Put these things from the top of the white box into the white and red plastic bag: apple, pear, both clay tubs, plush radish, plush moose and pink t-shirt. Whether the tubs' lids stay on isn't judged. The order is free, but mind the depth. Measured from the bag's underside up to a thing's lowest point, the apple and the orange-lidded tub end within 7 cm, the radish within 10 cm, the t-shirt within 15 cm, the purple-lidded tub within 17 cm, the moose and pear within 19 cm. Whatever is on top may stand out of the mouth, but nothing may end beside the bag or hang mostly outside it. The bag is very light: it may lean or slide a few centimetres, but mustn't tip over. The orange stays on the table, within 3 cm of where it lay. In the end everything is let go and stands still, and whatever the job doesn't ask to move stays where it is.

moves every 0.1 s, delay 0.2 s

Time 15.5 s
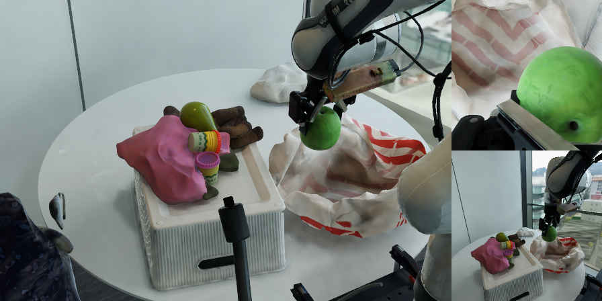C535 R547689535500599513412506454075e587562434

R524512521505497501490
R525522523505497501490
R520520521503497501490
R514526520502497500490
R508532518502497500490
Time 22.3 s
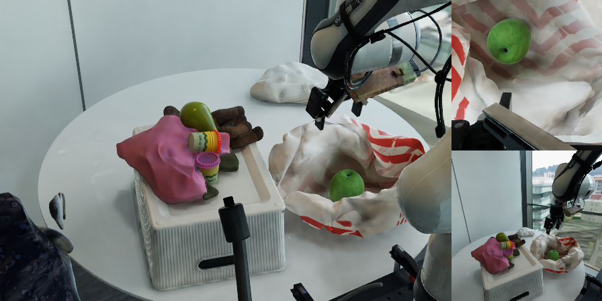C535 R554690543496598517413505452089e587562439

R462494506495505503500
R462498509495505503495
R460500510494506502495
R452500511494506503495
R460501511495505502500
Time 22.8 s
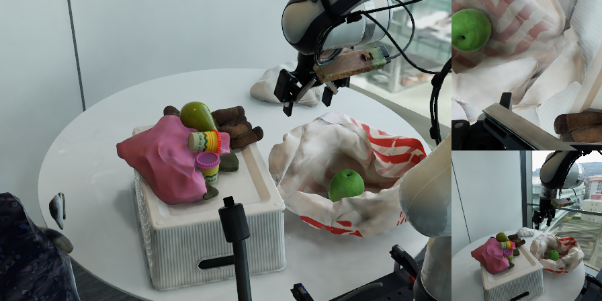C535 R538683540491599511411497454086e586562438

R458502511495505502500
R457502511494506502500
R451501511494507503500
R460501511495506502500
R458502511495506502500
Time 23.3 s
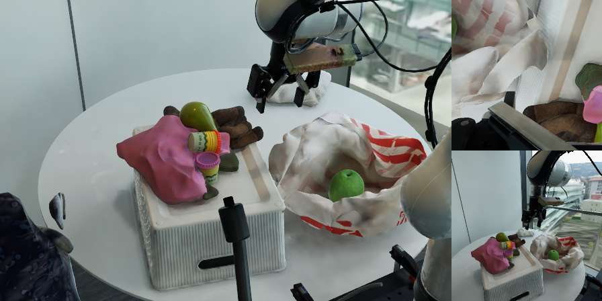C535 R523682540488599505410491458083e581563443

R456502511495506502500
R453501511495506502500
R460502511495505502500
R463503511496505501495
R468503511496505501495
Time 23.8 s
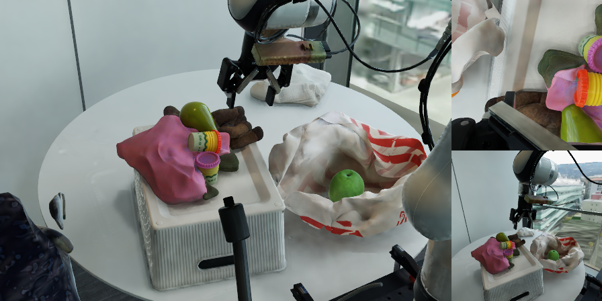C535 R508681540484599499409485461083e577565449

R471503511496505501500
R474503510497505501500
R477503511497505500500
R481504510498505500500
R482504510498504500500
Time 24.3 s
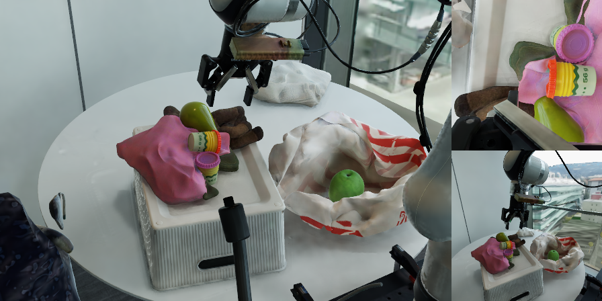C535 R499680541481598495409481464078e573566454

R484504509498504500500
R484504509498504500500
R485504509498504500500
R487504509499504500500
R490505509499504499500
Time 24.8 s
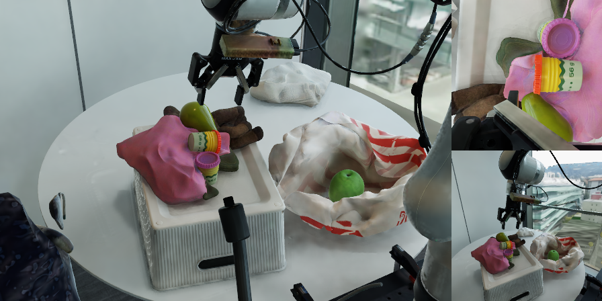C535 R494680541480598494409479465078e571567456

R493505508499504499500
R494505508499504499500
R495504508499504499500
R495504508500504499500
R496504507
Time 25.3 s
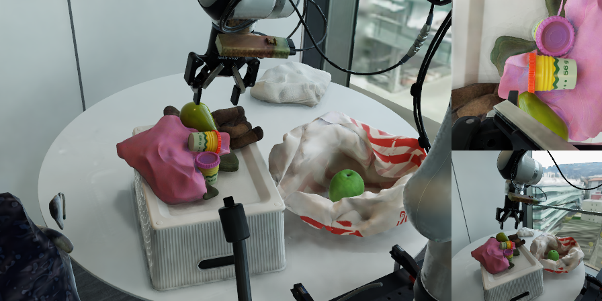C535 R492680541480598493408479466078e570568457

R497504506
R499503504
R501501503
R502500502
R503499502
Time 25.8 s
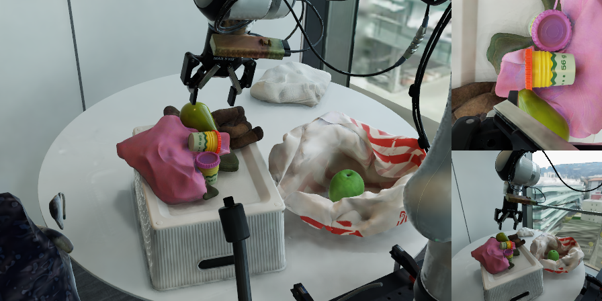C535 R491681543480598493407479469078e569569459

R503499501
R502499501
R502499500
hold
hold
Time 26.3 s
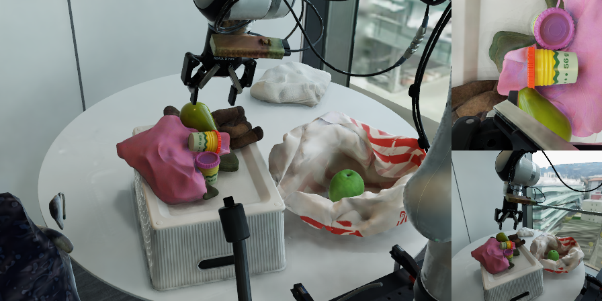C535 R491681543481598493407480469078e568569459

hold
R497513498
R494528497
R494529497
R493536496499501500500
R493536497
R493533497
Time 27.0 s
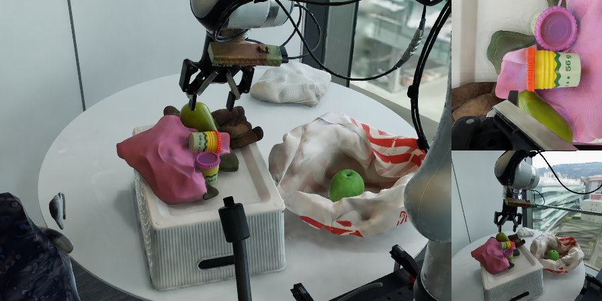C535 R490686543481598494407480468078e567570460

R493530497
R494525497
R494521496
R495517496
R495515496
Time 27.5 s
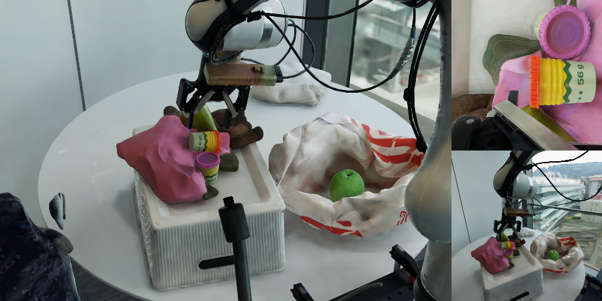C535 R488695543482598494407481469078e564572464

R495513496
R495513495
R495513495
R495512495
R496510495
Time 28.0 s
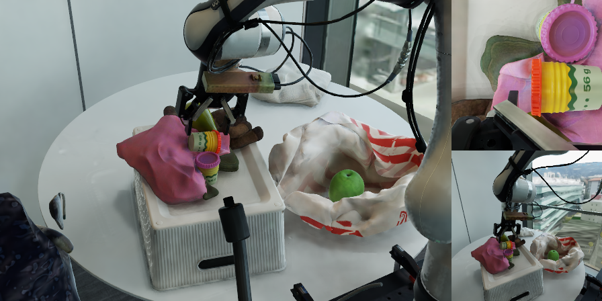C535 R488700543482598494407481468078e562574466

R496508495
R496506495499502502460
R496505495499502502460
R496505495499501502460
R497505495499501502460
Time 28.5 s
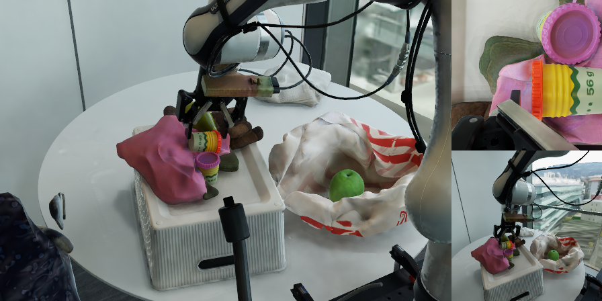C535 R487701543482598494407481469070e561574467

R499504497499500501460
R500503498499500501460
R501503498499500500460
R501503499
R501502499
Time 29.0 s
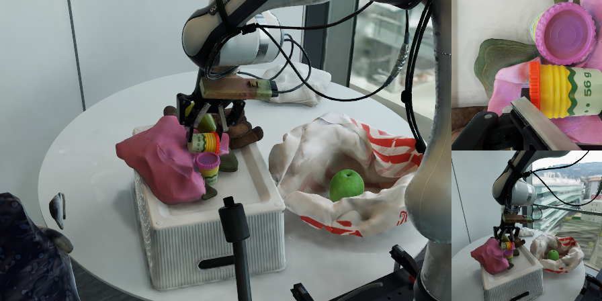C535 R486702542480598494407480470060e561575467

R501502499
R501502499
hold
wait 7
R501476500
R502452500
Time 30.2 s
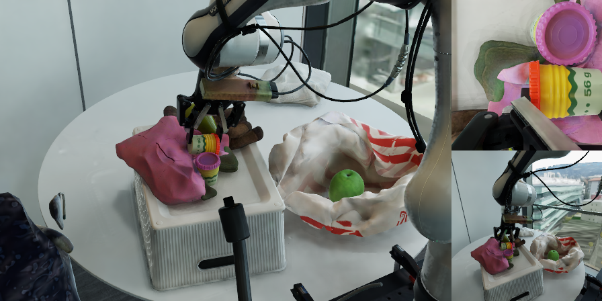C535 R486703542480598494407479471060e562574467

R515436500500498498490
R528425503501498497490
R543438505502496493490
R552456505503495490490
R556474503503494488490
R557486501502493488490
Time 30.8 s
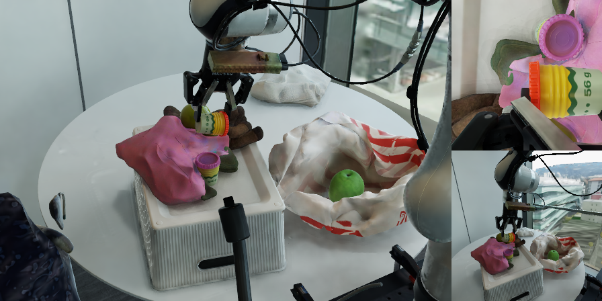C535 R491689541483598492407481468060e566570461

R556490500502493489490
R556490501503494489490
R545488501503495492490
R545486501503495492490
R547486501503495491490
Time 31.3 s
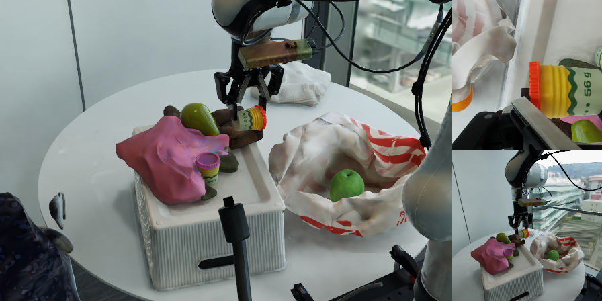C535 R511687542499600493409496460060e571567457

R553486501503494490490
R544485501502495492490
R545485501502495493490
R547485502503495492490
R552486502503494491490
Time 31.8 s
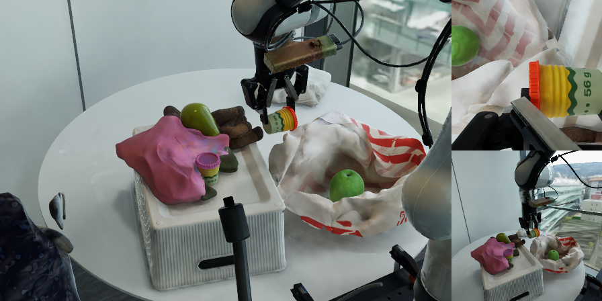C535 R526688542511599494412507454060e575566454

R543486502503496492490
R544487501503495492490
R546488502503494491490
R552490502503493489490
R543489502503495491490
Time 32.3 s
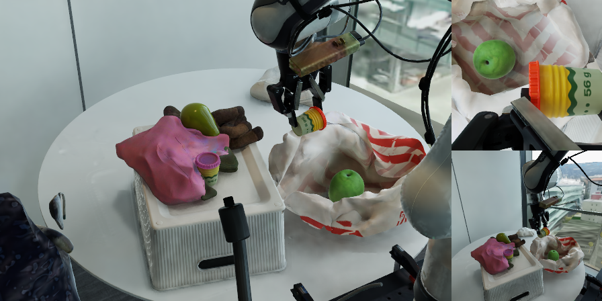C535 R541689542521598496416516448060e577565452

R541497502503496493490
R539504503503496493490
R542511505504496493490
R530506507504497496490
R522515509504499499490
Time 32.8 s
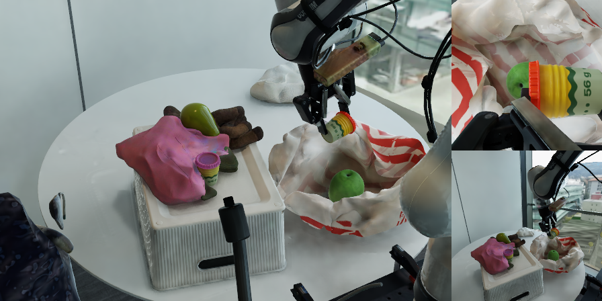C535 R556693541533594498422526443059e579565452

R516523511504500500490
R516532512504500500490
R514527512504500500490
R511529513504501500490
R509531514504502500490
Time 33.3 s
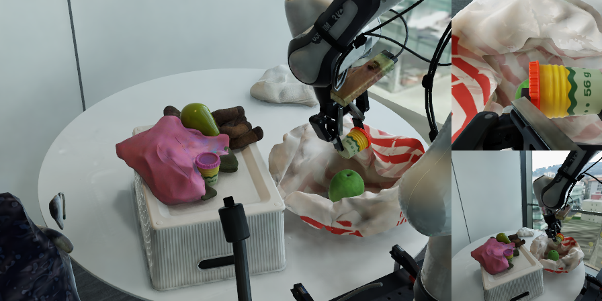C535 R564703540535594499425528440059e578566456

R508536515504503500490
R507528514504503500490
R509530515505503500490
R510532518505502500490
R510530519505502500490
